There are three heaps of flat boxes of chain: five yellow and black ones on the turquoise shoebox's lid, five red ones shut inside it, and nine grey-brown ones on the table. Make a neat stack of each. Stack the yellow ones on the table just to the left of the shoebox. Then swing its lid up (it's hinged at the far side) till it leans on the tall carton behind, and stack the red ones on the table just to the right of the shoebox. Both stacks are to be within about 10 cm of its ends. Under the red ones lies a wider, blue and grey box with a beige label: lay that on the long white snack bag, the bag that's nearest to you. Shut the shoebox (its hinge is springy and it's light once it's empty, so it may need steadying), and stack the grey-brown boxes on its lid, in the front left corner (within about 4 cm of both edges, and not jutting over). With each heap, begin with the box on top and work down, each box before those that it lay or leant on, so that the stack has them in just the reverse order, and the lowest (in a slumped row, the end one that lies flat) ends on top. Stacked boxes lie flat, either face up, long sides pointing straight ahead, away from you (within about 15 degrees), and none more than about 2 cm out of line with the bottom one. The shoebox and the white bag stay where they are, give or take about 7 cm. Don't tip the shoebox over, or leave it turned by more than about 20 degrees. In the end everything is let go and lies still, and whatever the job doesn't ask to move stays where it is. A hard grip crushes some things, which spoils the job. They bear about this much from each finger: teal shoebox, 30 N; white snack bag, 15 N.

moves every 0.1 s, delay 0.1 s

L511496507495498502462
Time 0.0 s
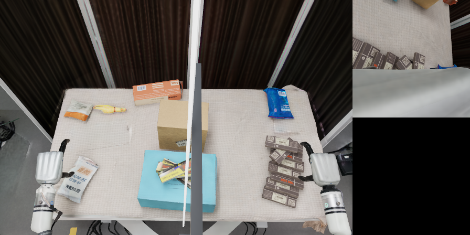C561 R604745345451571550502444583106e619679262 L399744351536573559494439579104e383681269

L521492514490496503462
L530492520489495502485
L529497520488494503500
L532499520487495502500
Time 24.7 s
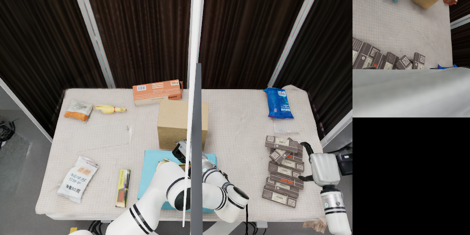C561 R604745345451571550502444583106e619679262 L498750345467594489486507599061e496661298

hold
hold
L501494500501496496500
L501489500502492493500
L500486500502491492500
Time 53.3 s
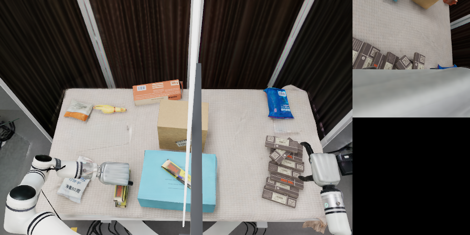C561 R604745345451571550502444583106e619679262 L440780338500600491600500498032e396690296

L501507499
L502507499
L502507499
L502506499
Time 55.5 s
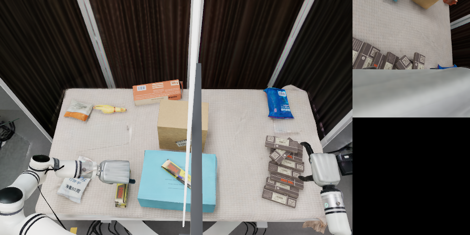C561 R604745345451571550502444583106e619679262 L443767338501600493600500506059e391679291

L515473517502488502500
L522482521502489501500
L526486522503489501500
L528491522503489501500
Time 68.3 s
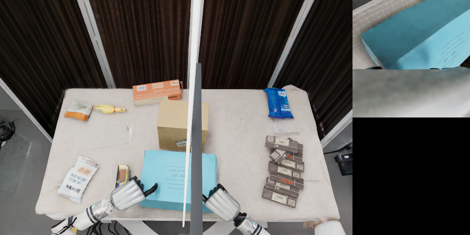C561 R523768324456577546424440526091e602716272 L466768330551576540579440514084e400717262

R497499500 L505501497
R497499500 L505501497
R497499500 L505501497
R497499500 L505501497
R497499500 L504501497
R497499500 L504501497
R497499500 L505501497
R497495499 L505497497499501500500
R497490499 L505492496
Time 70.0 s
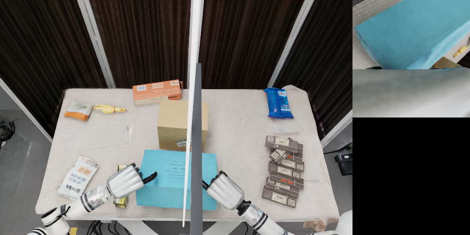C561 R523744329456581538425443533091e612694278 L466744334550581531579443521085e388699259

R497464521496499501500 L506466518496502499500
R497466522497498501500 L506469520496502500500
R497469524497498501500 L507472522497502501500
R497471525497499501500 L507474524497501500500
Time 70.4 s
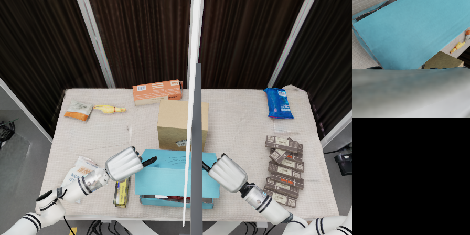C561 R524732338455583532425445537091e613680283 L467732343550583526579444525085e385690265

R496474527498499501500 L507477526496501500500
R496477528497498500500 L507479526496502500500
R497480530497498500500 L507482528497502500500
R497482531498498500500 L507484530497502500500
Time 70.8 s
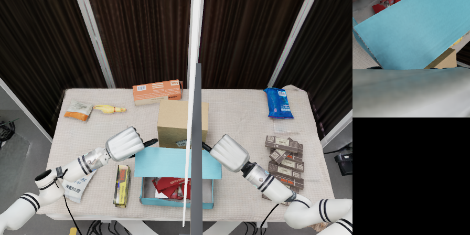C561 R525725350454585527426447541091e611668288 L468724355550584521579446528085e385684276

R497485533498499500500 L508487531497502500500
R497488533497499500500 L508490531497501500500
R497492531497498500500 L508494529496501500500
R496494527498498500500 L508496524497502500500
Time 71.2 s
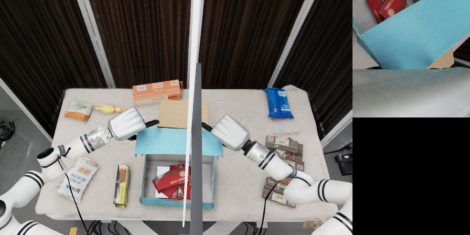C561 R526721364454586522426449544091e607662292 L469721369549585517579448532085e389681287

R496495519 L507497516498503500500
R495497515499499500500 L507499512
R496498513 L507499510499502499500
R495498511 L507500509
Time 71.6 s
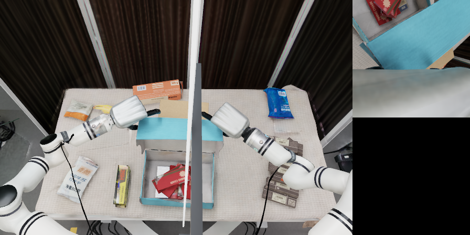C561 R527721372454587520426450545091e604661295 L470720377549586514580449533085e393680295

R495498509500498501500 L507500506498502499500
R495498506 L507499502
R495498504500499501500 L507499501
R495498505 L507500502
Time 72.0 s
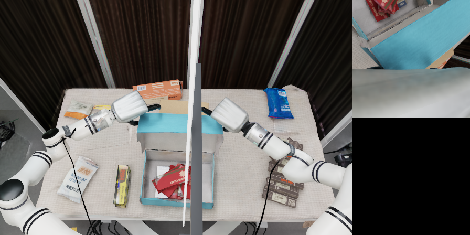C561 R527721375454587520425450544091e603662297 L470721380549586513580450534085e395680298

R495498506499499501500 L507500503499502500500
R495498505 L507500503
R495498503 L507499500
R495497500 L506499497
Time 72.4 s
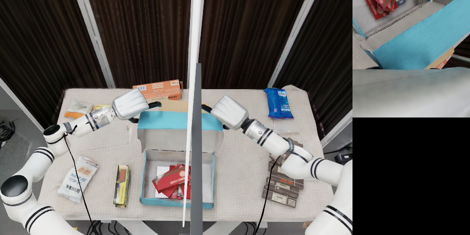C561 R527721378454587519426451545091e602662298 L470721383548587512580451534085e396680300

R495497498 L506498496
R495497498 L506498495
R495497498 L506498495
R495497498 L506498495
R495497498 L506498495
R495497498 L506498495
R495497498 L506498495
R501497498 L500498496
R507497497 L494498496
R513497499500501501500 L488498499500499499500
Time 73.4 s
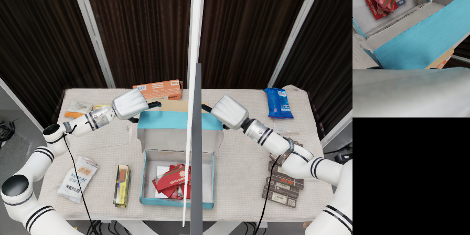C561 R527721377453586518426450544091e602662298 L470720382550586511580450533085e396680299

R518498501500504500500 L483501502500496500500
R523497502500512499500 L476498504500488501500
R526495502500518498500 L472495506500482502500
R525495496498519500488 L469495506499480502500
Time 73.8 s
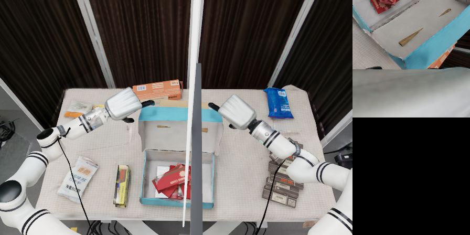C561 R536719378458587526432451554091e605660294 L462719383547586519575450543085e392680294

R525495492498519500488 L469496507499480502500
R520497481499510503494 L482498503499488501500
R515498472500502506500 L492500501499496500500
R513501467501498505500
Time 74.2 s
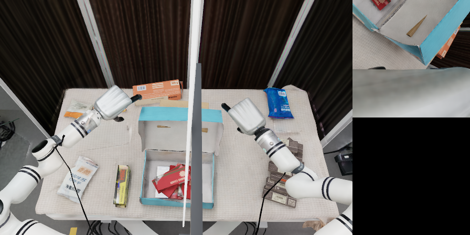C561 R543718371460586532442449563080e609658287 L455718385542587525567451556085e387679286

R509502465501498505500
R508502465501498505500
R508502465501497505500
R507503465502497505500
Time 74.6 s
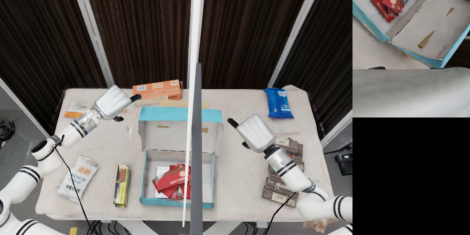C561 R546718357452582531443444560080e613660279 L454718385542587525567451556085e387679286

R506504465502498505500
R501508465501498505500
R498511466501497505500
R491516471497498504500
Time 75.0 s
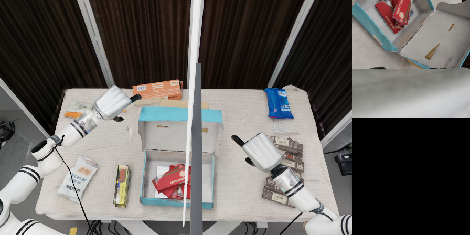C561 R546720345446578532444439556080e616664273 L454718385542587525567451556085e387679286

R487520476493500503500
R481523481490499502500
R479526486489499501500
R476527492490499501500
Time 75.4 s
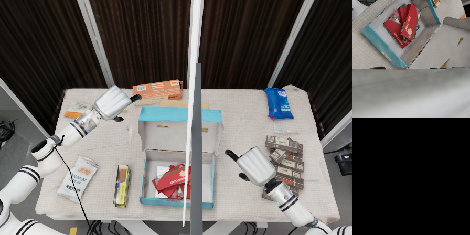C561 R540730336443579522445444562080e617671272 L454718385542587525567452556085e387679286

R474526494489499501500
R474526495489499501500
R474525495489499501500
R473526495489499501500
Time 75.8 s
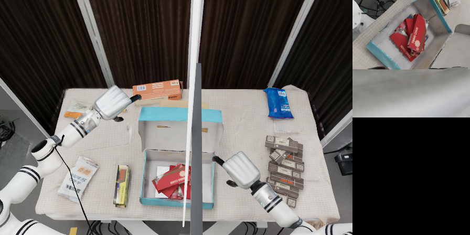C561 R530741334443581510446453569080e616680277 L454718385542587525567452556085e387679286

R473525495490499502500
R473525495490499502500
R474525495489499501500
R473525496489499501500
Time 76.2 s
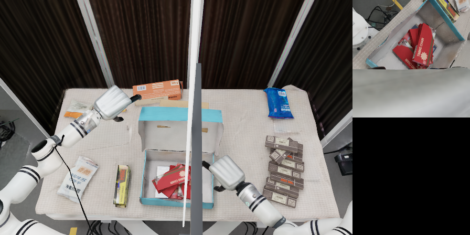C561 R520751333441581498446463575080e611689284 L454718385542587525567452556085e387679286

R473525498490499501500
R473524502490499501500
R472522505490499501500
R474519509490503497500
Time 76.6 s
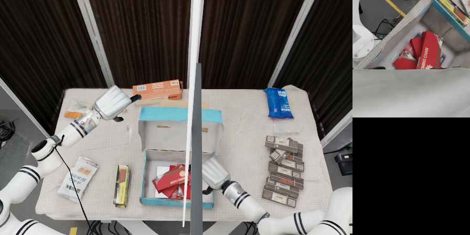C561 R512760333440579488446472579080e605695291 L454718385542587525567452556085e387679286

R475517510490507493500
R483507506493505496500
R485504506494505496500
R488506510494507493500
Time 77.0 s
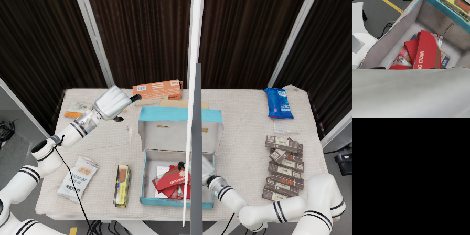C561 R504766337446582482451487586080e592698303 L454718385542587525567452556085e387679286

R484505509494507493500
R490503505497504496500
R493502505497504497500
R495503507497504496500
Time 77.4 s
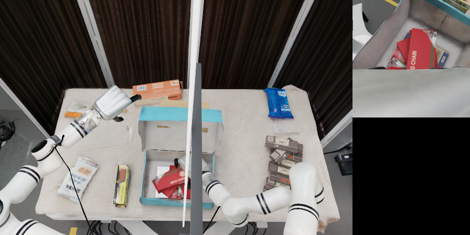C561 R500768340451585481457496590080e582697310 L454718385542587525567452556085e387679286

R493501507497504496500
R494501506497503497500
R494502505497503497500
R495502505498503497500
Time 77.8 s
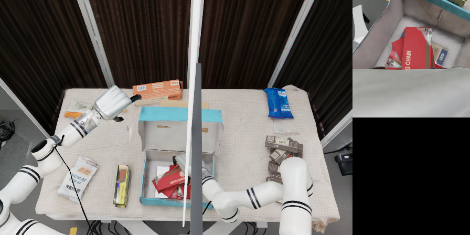C561 R498769343454586479462502592080e576696313 L454718385542587525567452556085e387679286

R494502505498503497500
R496501503
R498499501
hold
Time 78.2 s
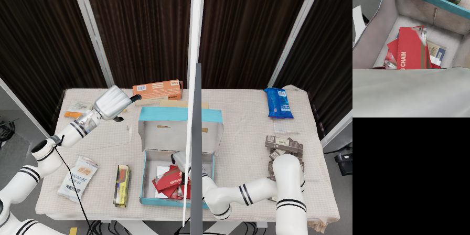C561 R496769344456587479464504593080e572695314 L454718385542587525567452556085e387679286

hold
hold
R501509501500501500500
R502518501500503500500
R502523499499503500500
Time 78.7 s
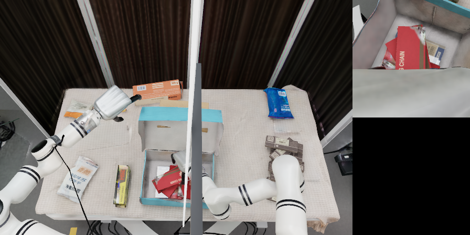C561 R497772345455587480466504594080e571697314 L454718385542587525567452556085e387679286

R501522499499503500500
R501513499500502500460
R500505498500501500460
R500501500500500500480
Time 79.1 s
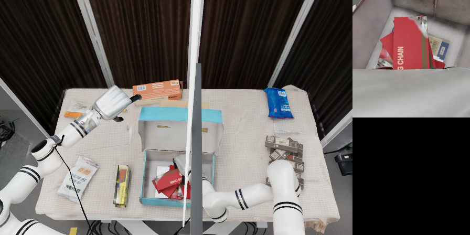C561 R497778344455587481469504595052e570701313 L454718385542587525567452556085e387679286

R500501500500500500485
R500500500500500500485
R500500500500500500485
R500483500500497500490
R500467500500494500490
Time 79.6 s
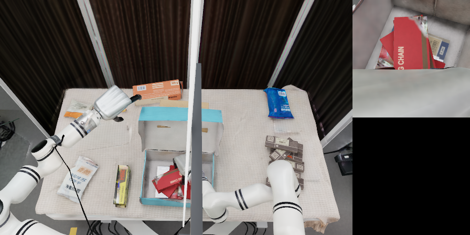C561 R497776344456587480468505594052e572698313 L454718385542587525567452556085e387679286

R499454503501488501490
R500452502501483500490
R505451500502481500490
R508451498502480500490
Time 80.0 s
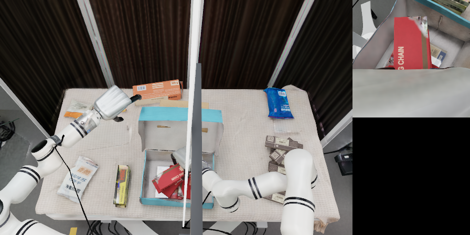C561 R498758344461588472448504585052e580681314 L454718385542587525567452556085e387679286

R515459496501482500490
R520466495501484500490
R527478491501486500490
R530485489501486500490
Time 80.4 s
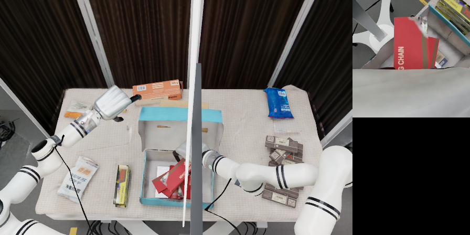C561 R505745341469588465429503571052e593663306 L454718385542587525567452556085e387679286

R533493487501486500490
R533496488501486500490
R535499490500486499490
R535499491501486499490
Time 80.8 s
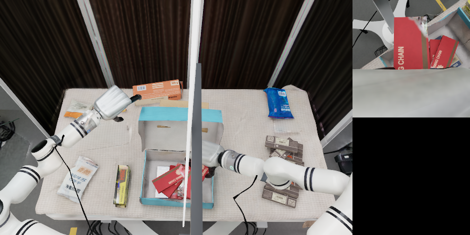C561 R518743336477589460416503555052e604658294 L454718385542587525567452556085e387679286

R535499494501489500490
R535500495500492500490
R536500499500493500490
R535501502500494500490
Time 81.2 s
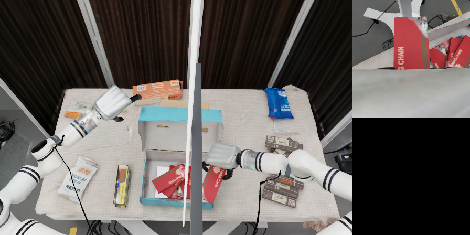C561 R532743334483589458410503543052e610660286 L454718385542587525567452556085e387679286

R533506504500494500490
R531511503500494500490
R526519502500494500490
R522525502500494501490
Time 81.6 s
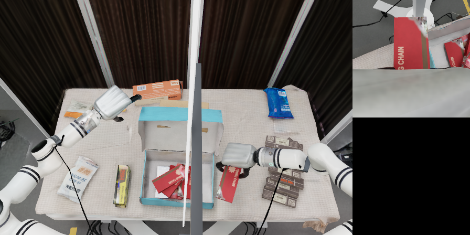C561 R545748336488590458406504535052e612665283 L454718385542587525567452556085e387679286

R516529500499493501490
R512531499499494501490
R507533499499493500490
R505534499499493500490
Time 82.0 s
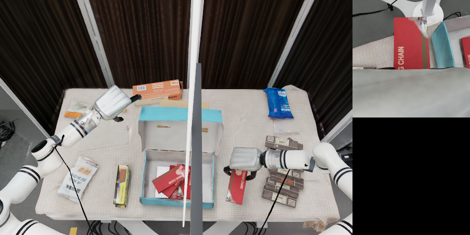C561 R551760336492590457404504527052e612676286 L454718385542587525567452556085e387679286

R502534499500493501490
R500533498500494501490
R499534498499494501490
R498533498499493501490
